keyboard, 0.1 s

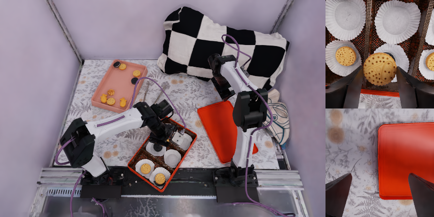R 295 848 589, 48 87 13, 29 -1 -96, 89. L -10 855 329, 45 86 -23, -48 1 -88, 48. Camera 971, -2 86 50, 100 2 0

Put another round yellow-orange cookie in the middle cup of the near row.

L> d3 s4 e1 x13
